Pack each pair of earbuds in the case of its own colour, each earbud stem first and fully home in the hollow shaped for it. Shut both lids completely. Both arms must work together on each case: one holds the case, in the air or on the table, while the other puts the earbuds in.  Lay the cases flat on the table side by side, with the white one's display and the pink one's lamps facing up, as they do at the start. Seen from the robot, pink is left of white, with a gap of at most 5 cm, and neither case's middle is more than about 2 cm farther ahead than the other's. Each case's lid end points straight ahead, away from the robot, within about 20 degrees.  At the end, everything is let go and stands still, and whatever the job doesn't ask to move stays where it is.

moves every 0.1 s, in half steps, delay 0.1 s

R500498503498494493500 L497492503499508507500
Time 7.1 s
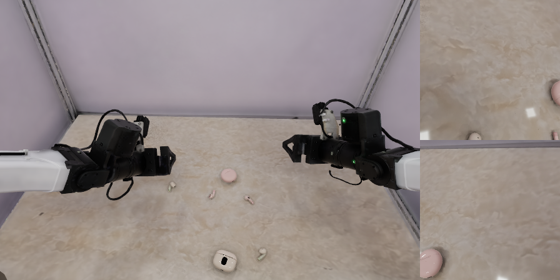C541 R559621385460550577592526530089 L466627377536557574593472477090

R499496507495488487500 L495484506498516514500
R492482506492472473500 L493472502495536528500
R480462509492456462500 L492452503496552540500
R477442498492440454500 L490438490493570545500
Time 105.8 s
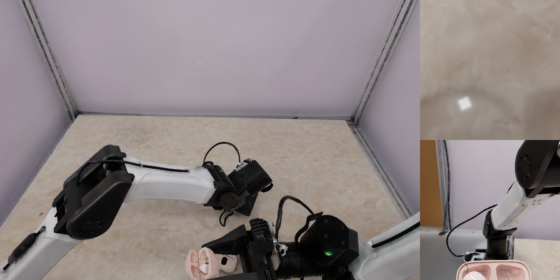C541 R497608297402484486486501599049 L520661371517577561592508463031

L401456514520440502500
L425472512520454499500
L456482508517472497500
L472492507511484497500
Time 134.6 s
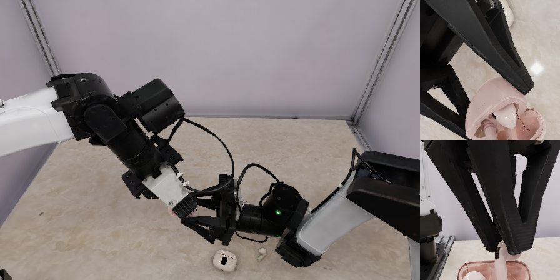C541 R486615329402482506506501600049 L483608332537592507427534441013

L511510497
L511510497
L510510498
L510510498
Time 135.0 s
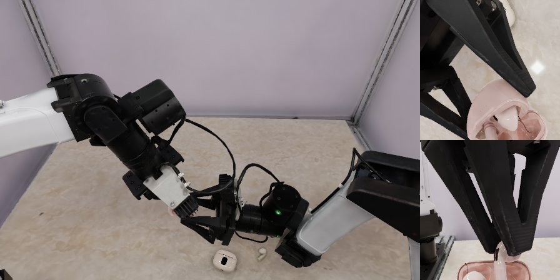C541 R486615329402482506506501600049 L484608332537592507427534441013

L510510498
L510510498
L507510498
L504508498
L503504497
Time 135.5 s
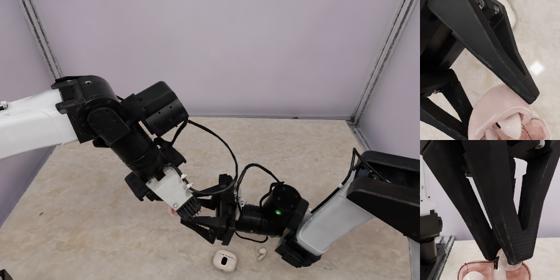C541 R486615329402482506505501600049 L485609332537593507427534440013

L501504499
hold
hold
hold
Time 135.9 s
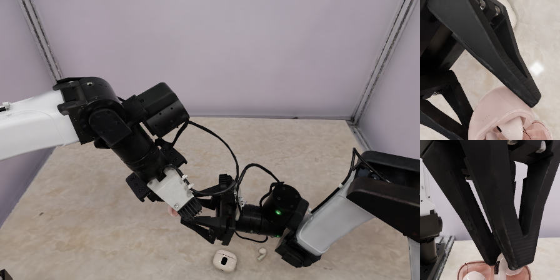C541 R486615329402482506505501600049 L485610332537592507427534440013

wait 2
L499502501
L499506507499498499500
L502510504
L506512503500500500500
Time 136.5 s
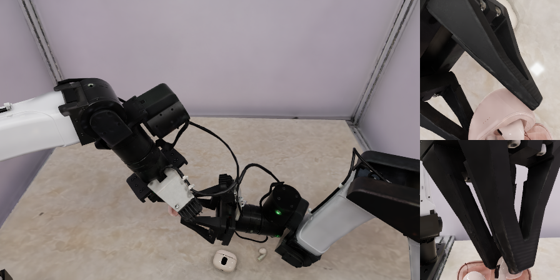C541 R486615329402482505505501600049 L485611332538592507427534440013

L507508498
L506510500
L508514500
L507514501
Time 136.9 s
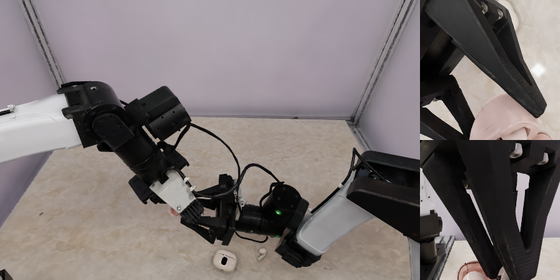C541 R486615329402482505505501600049 L486612332538592507427535441013

L504510501
L501506501
L501504501
L501504501
L501504501
L501504501
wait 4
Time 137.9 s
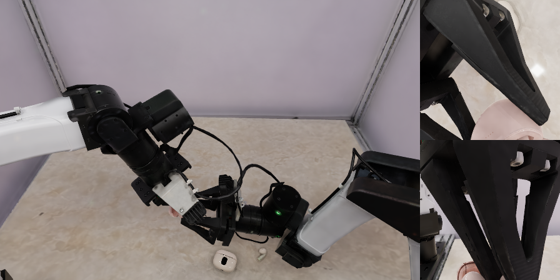C541 R486616329402483506506501600049 L487613332538592507428534440013

hold
L496494504498500496500
R500496500 L492488509497500492500
R500496500 L493488507497500492514
R500496500 L493488504497500492508
R499494499 L494486503498502493505
R499494499 L491486497
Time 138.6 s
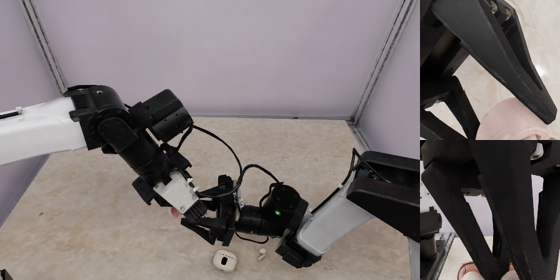C541 R486616329402484506506502600049 L487613333539592507428535439023

R499494499 L490484499
R500492500 L490484499
R500494500 L490486499
R500494500 L484472496
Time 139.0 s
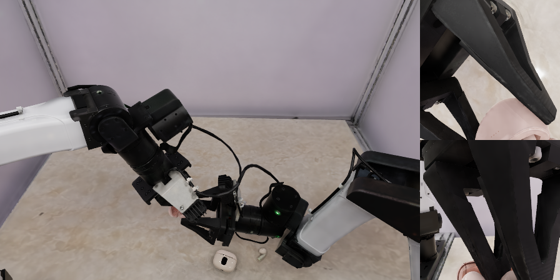C541 R486616329402484506506502600049 L487613333540592505428534439022

R499494499 L478458491501504499500
R500494500 L470452491503502500500
R500492500 L467448494503502503500
R500494500 L469450495
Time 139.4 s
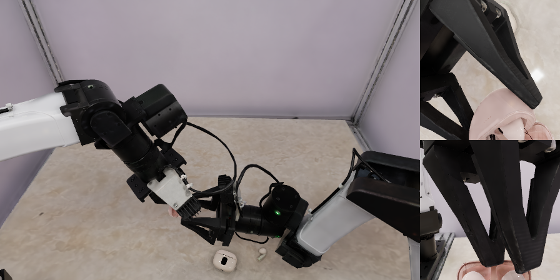C541 R486616329402484506506502600049 L485610332540592504428534440022

R499494499 L469454495
R500494500 L474466498503498503500
R500496500 L480474501
L487480505
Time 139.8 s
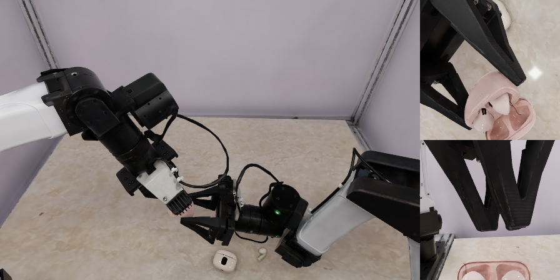C541 R486616329402483506506501600049 L481606331539592504427533440022

L489482509
L492482509
L496482507
L496482504
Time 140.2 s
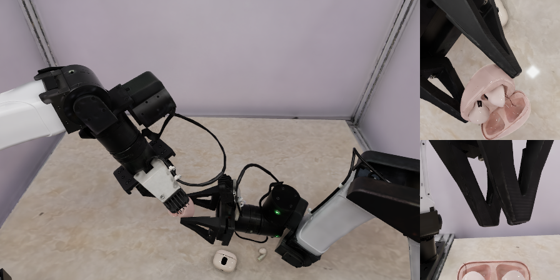C541 R486616329402483506506501600049 L480606332538592504427532440022

L497482503
L497484503
L497490503
L497494503
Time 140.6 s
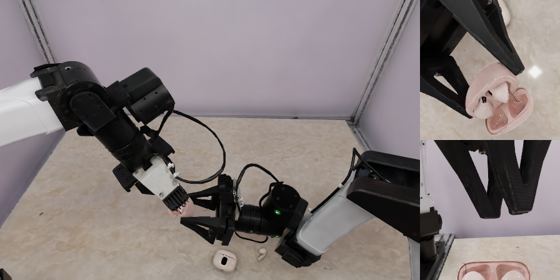C541 R486616329402483506506501600049 L480604332539592505427534440022

hold
hold
hold
hold
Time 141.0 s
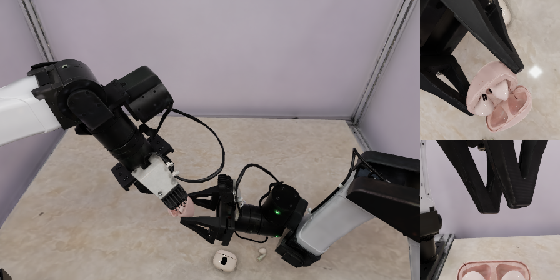C541 R486616329402483506506501600049 L480604332539592505427534440022

hold
hold
hold
hold
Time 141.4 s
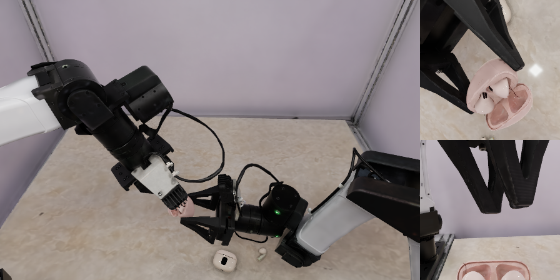C541 R486616329402483506506501600049 L480604332538592506428534440022

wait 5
R501496499
R501496499
hold
hold
hold
L501508501494490497495
L503518503489480495495
L500524500477462489492
L496530496464446483492
L493530490453432477493
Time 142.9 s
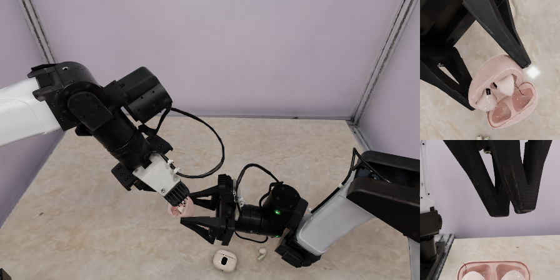C541 R486616329402483506506501600049 L479606333540592506436532430011

L495526487445424473495
L500524486440420471495
L502526483435420469495
L499540483443432473500
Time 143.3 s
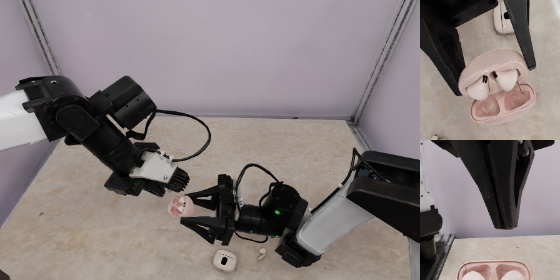C541 R486616329402483506506501600049 L475609333548588502470519407000

L498552484450446477500
L516566483467466485500
L535572483479482494500
L549542489490494493500
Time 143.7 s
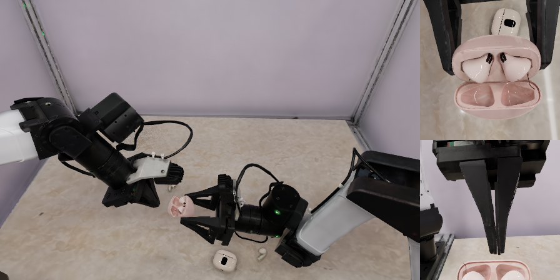C541 R486616329402483506506501600049 L473618332552585499493504400000

L554512493494498492500
L541502495493498496500
L528494493492498500500
L522488494493498502500
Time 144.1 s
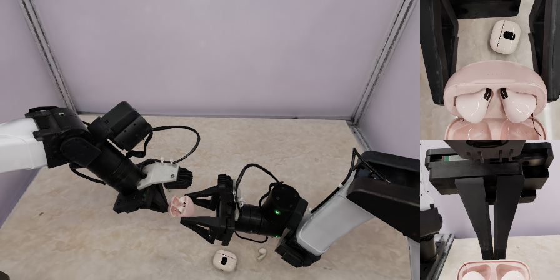C541 R486616329402483506506501600049 L478618331554584499493503400000

L520484494
L522482494
R500506500 L525482494
R500506500 L532486492
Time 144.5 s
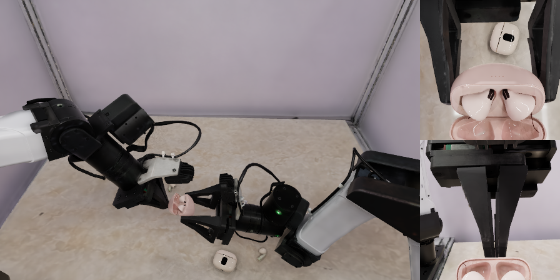C541 R486615329402481506506500600049 L478615331553585499495502400000

R500506500 L538490492
R499506499 L530488501
R500506500 L519488509497500500500
R500506500 L514472502496500507500
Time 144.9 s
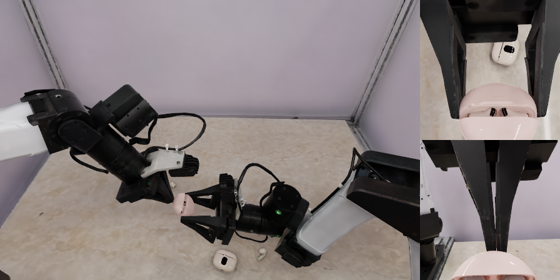C541 R486615329402481506506501600049 L482609331555583500494504400000

R499506501 L517456485493504513500
R500506500 L516460483493502519500
R500506500 L511482480492502523500
R500506500 L498514479489500523500
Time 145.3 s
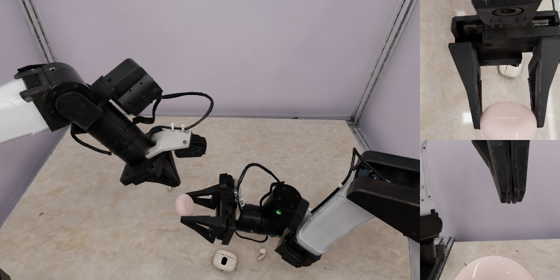C541 R486615329402481506506501600049 L485599332556583501493506400000

R500506500 L491530486489498520500
R500506500 L493532490491498516500
R500506500 L498526493492498512500
R500506500 L503524494495498509500
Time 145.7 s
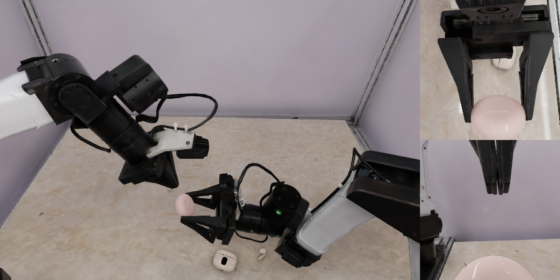C541 R486615329402481506506501600049 L484599330550586499492504400000

R500506500 L504522496495498509500
R500506500 L506518497495498506500
R500504500 L504514496
R499504501 L501506499
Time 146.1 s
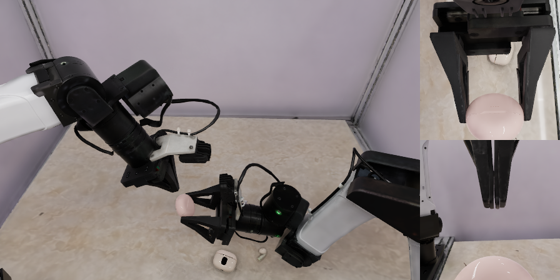C541 R486615329402482506506501600049 L484601330548588498493501400000

R499504501
R499504501
R497504500
hold
R499504501
R499504501
hold
R497504500
hold
hold
R499504501
R499504501
hold
R499504501
R499504501
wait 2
R499504501
R493508513490506493490 L492482503501500496500
R485512524481512488490 L480468506501500493500
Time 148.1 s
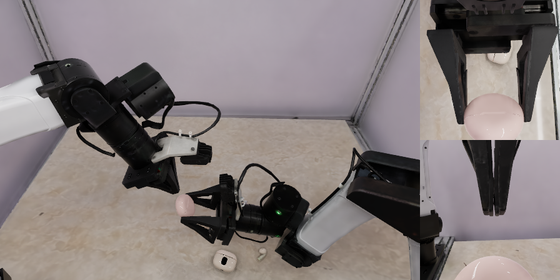C541 R486615329402482506506501600049 L484602330547588497493500400000

R471528539461520477490 L478466506500500497500
R461534556447528472490 L477468504500500500500
R456548558434536465490 L483474501
R459566558424542458490 L490482499
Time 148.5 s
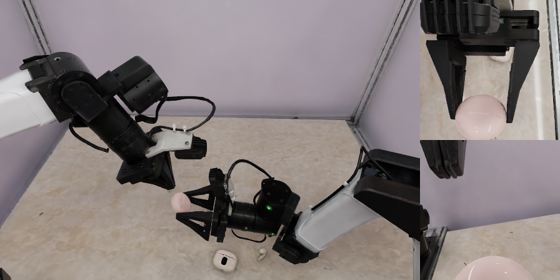C541 R482619335402495517515518597049 L482599331548588498494501400000

R475584556422552451490 L493488499
R489592553421558447490 L496488502
R509596549429566444490 L497486503
R523598546433572443490 L497486503
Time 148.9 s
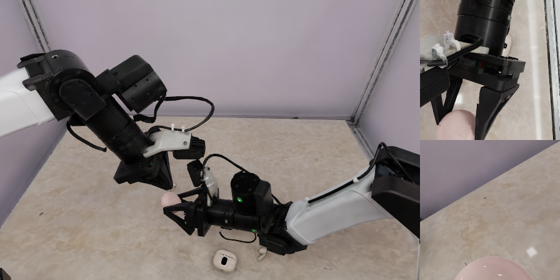C541 R477630342410526534542544579049 L481599330547588497494500400000

R541600541443578438490 L497490503
R553600537450582436490 L497496503
R566606535463586432490
R579620530469588425490
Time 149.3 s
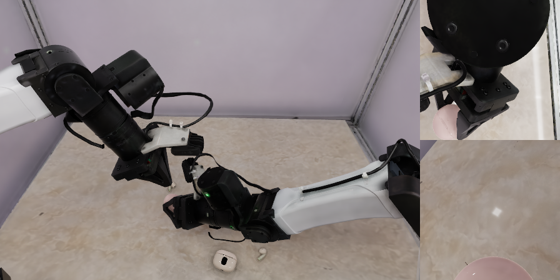C541 R478637347433554551574546548049 L481597330547588498493501400000

R596624524483588418490
R609608518497588415490
R602588514509574429490 L503502500
R587570513518560443490
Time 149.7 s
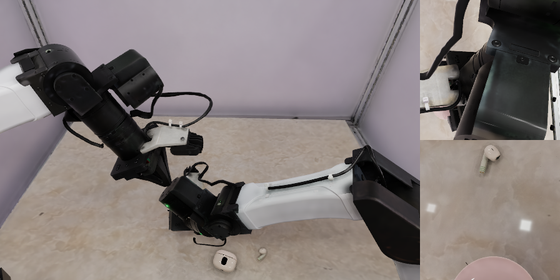C541 R483650350470573561595525517049 L481597330547588497493501400000

R577564509516538457490
R564558508512524467490
R548544507509514476490
R537536505508510480490
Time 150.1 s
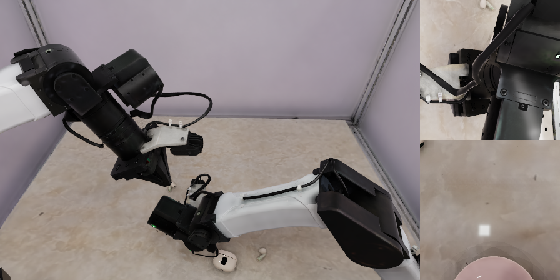C541 R490659351493574567600509500049 L481597330547588497493501400000

R533530503507508481490
R531526502507506481490
R530522503507504484490
R528516502507504484490
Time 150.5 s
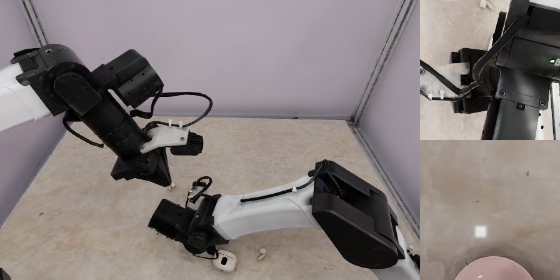C541 R491661351495574567600508499049 L481597330547588497493501400000

R528518502507504484490
R527516503507504484490
R526518502505504486490
R523518499504502487490
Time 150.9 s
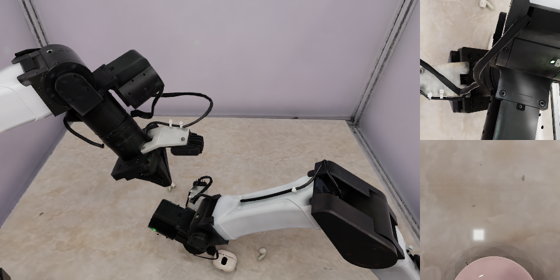C541 R492661352497572569600506498049 L481597330547588497493500400000

R517512497501502490490
R508504497
hold
hold
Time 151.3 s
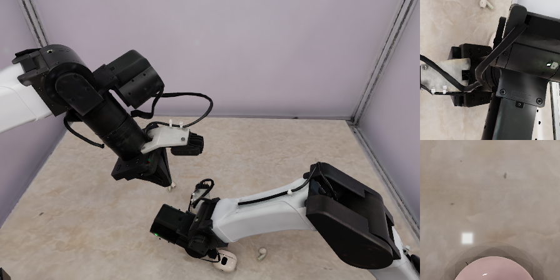C541 R495663352502571570600500497049 L481597330547588497493500400000

R496500499
R496500499
R494500500
R496500499
R496500499
R496500499
R496500499
R496500499
R496500499
R496500499
R496500499
R496500499
R496500499
R496500499500498503514
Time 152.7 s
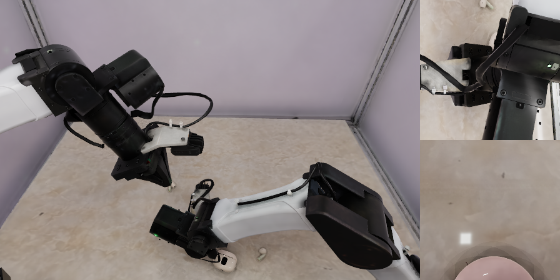C541 R495662352503571570600500497049 L481597330547588497493500400000

R496500499500498503514
R496500499500498503512 L499512480497494509540
L497522459496490516540
L495528421494478524540
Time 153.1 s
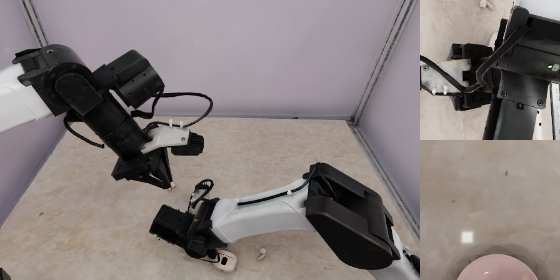C541 R495663351501572569600501497062 L481597330547588497494500400024

L487532391491468533538
R501474499 L469532375493452537533
R501448493501502499500 L454522371495442537518
R504420484 L436516382507432531500
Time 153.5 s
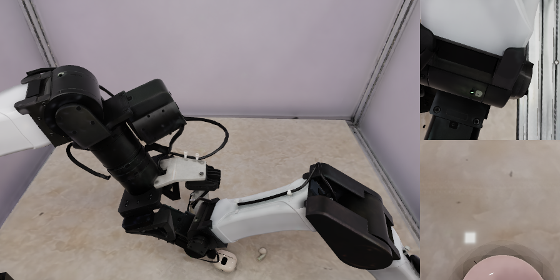C541 R494663351501572570600502497062 L485601312537593497502496400075

R502390477 L426514395515426528500
R520364499499502501500 L448518415522420509500
R543350524494502500500 L474520434527414492500
R569340549490502499500 L517538464529408472500
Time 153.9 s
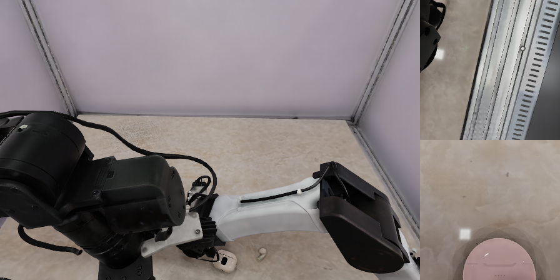C541 R494654348502573568600499499062 L480603289527596507526500403076

R588338564487500496500 L557550483531404455500
R600344563484496493500 L590572524532404448500
R603348551484492493500 L609590553534408447500
R583378529487488493500 L611606583532418451500
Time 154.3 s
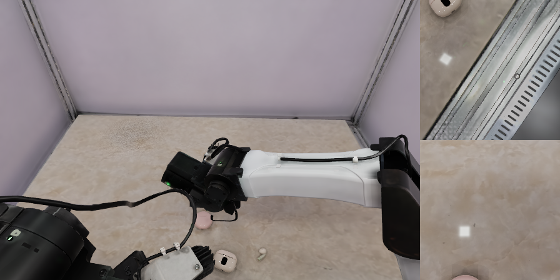C541 R506630359502577564600500497062 L489614282534588532564504423076

R567406514489488495500 L608606596532428451500
R541442500491490495500 L590602609531436452500
R525466496494494495500 L574600617533440454500
R516474498 L540602615533450468500
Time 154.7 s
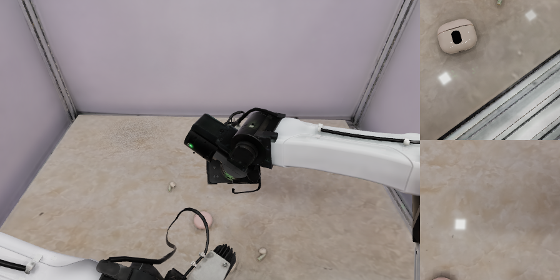C541 R513622360502579561600497501062 L502633294534578552584498446076

R513474501 L516604611535458481500
R510472504 L497580591529472492500
R509472505 L487558570524482501500
R507472504 L484524549520490502500
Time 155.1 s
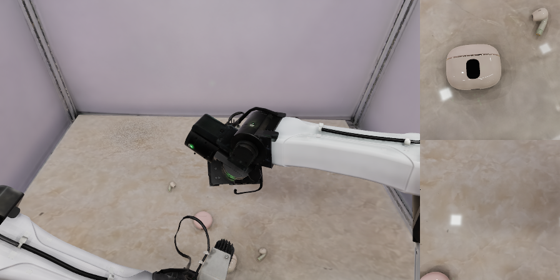C541 R514622360502580560600495502062 L505648305530572562591498459076

R507478504 L484504537517492502500
R506484503 L480500533516494504500
R504492501 L476502535516494507500
L474504533517494508500
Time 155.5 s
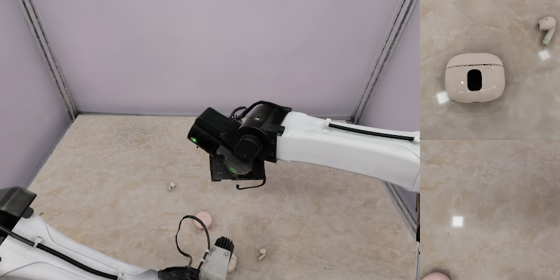C541 R515618360501580561600497502062 L506650308530571564592495461076

L473502529516494509500
L474502525516496509500
L474504525516496509500
L474504525516496509500
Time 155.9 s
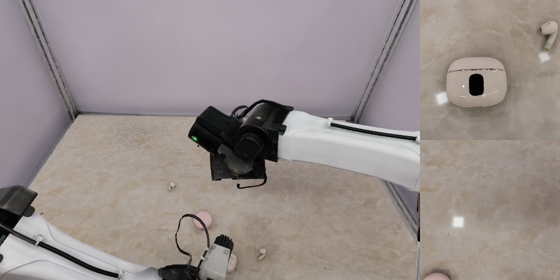C541 R515618360501580561600497502062 L506650309530570565592496462076

L477502522513496510500
L484500517510498507500
L490498510507500504500
L493500504504500504500
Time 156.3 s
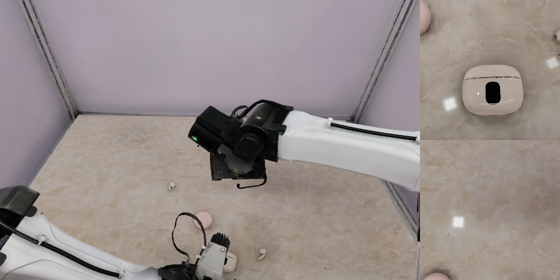C541 R515618360501580561600497502062 L504650311527568568593499463076

L494500500
hold
hold
hold
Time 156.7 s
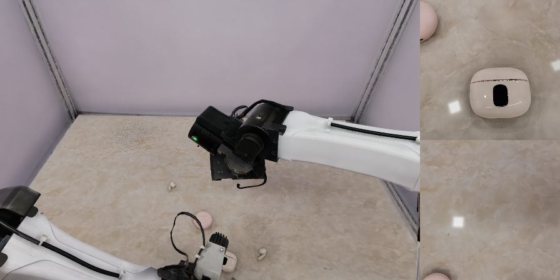C541 R515618360501579561600497502062 L503650312526567570593501464076

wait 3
L503500497
L503500497
L503498497
L503498497
L503498497
hold
L504498498
hold
hold
L504498498
L520500502496500496500
L537500507493500493500
L545516523493500493500
L542536540
L521558547497502503500
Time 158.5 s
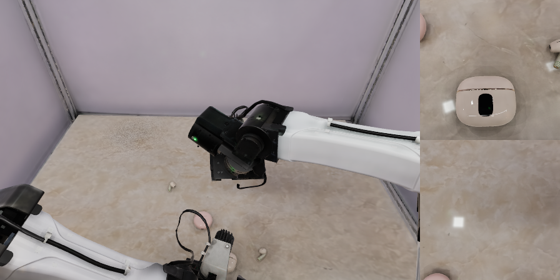C541 R515618360501580561600497502062 L507650313527567569593498464076

L511566546499502507500
L510548534502504504500
L506538525504504501500
L503532517
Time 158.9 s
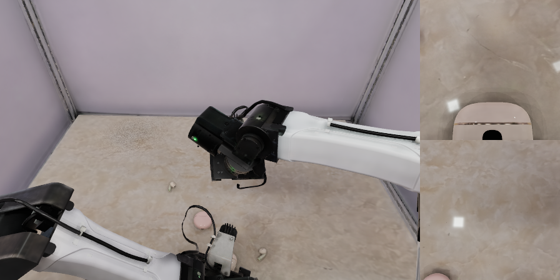C541 R515618360501580561600497502062 L509657321525568569594501466076

L500530514
L498528511
L496524510
L493520507
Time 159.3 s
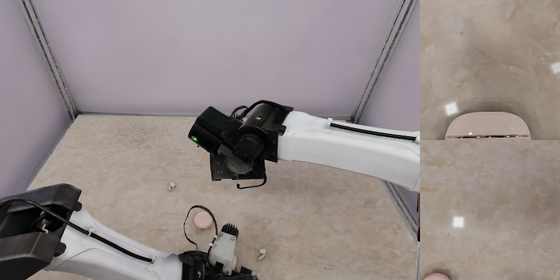C541 R515618360501580561600497502062 L510658321526567569594500465076

L492518506
L492518506
L490520505
L492518506
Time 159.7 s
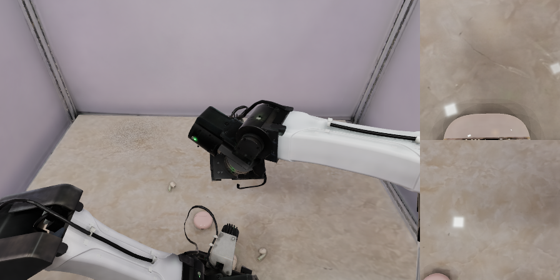C541 R515618360501580561600497502062 L510659322526567569593500464076

L494512503
hold
hold
hold
